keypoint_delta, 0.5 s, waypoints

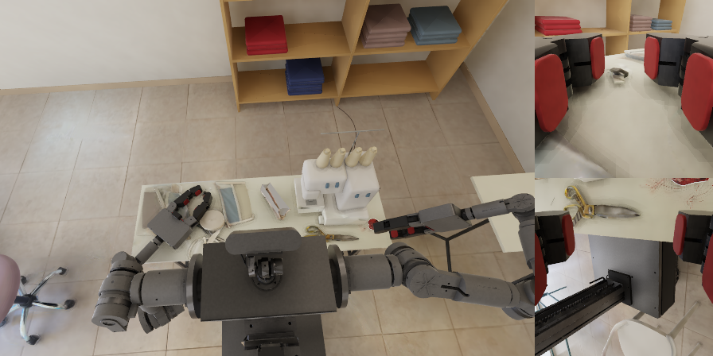R 472 1150 334, -67 75 2, 75 67 -3, 106. L -332 1254 565, 59 6 81, 81 -3 -59, 49. Camera 1280, -1 89 46, 100 2 0

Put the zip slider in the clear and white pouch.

R500498501501500502501500502 L496489497505509494499504501
